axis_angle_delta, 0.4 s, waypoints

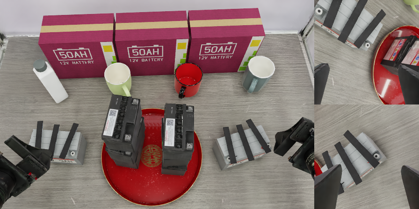R 224 -317 220, 82 -13 -55, -31 -91 -26, 71. L 179 296 210, 79 3 -61, 40 -79 47, 86. Camera 1 0 858, 45 1 -89, 0 -100 -1

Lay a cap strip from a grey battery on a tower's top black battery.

right position: 4.8 2.7 -3.8; rotation: -0.42 0.15 0.90 35.3; gripper: 4.0
